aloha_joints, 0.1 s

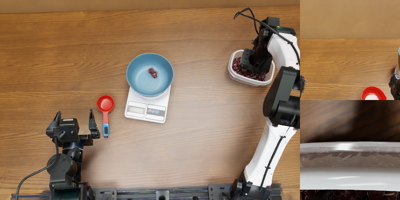R joints -13 135 106 -61 -2 10, 450 -348 29, 5 2 -100, -36 -93 -4, 18. L joints 3 2 1 -5 2 1, 245 256 186, 99 2 -11, 2 -100 -1, 94. Camera 26 31 913, 33 0 -94, -3 -100 -1
[0.057, 0.029, 0.019, -0.095, 0.027, 0.019, 1.00, -0.220, 2.348, 1.851, -1.072, -0.042, 0.172, 0.19]

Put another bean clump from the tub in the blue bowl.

[0.057, 0.029, 0.019, -0.095, 0.027, 0.019, 1.00, -0.223, 2.309, 1.885, -1.143, -0.001, 0.168, 0.12]
